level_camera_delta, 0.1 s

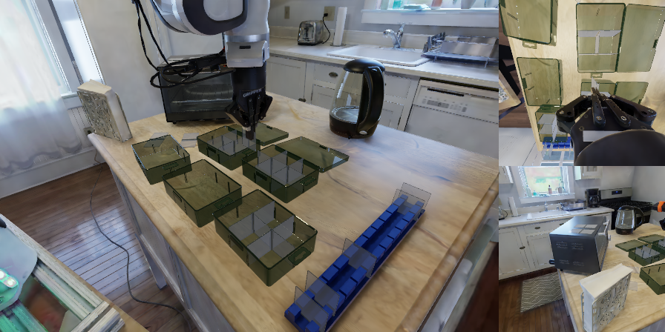R -7 273 566, 0 100 0, 74 0 68, 2. Camera 384, -2 54 84, 100 4 0

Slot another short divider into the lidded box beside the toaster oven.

R490498529501500498498
